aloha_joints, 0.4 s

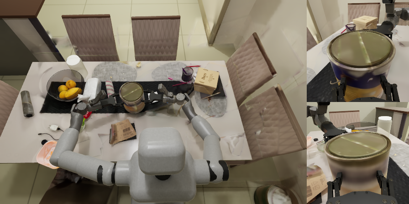R joints 44 16 -48 -57 37 -4 52, 529 89 186, 19 98 -9, 98 -19 0, 71. L joints -42 64 57 -70 -63 -10 -60, 508 250 188, 41 -88 -24, -91 -42 -1, 71. Camera -87 35 1220, 48 -1 -88, -2 -100 0
[-0.736, 1.125, 0.988, -1.227, -1.104, -0.175, -1.050, 0.98, 0.763, 0.286, -0.844, -0.994, 0.640, -0.072, 0.904, 0.97]

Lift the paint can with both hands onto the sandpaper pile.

[-0.693, 1.203, 0.974, -1.356, -1.156, -0.200, -1.041, 0.91, 0.717, 0.297, -0.854, -1.162, 0.643, -0.030, 0.860, 0.92]
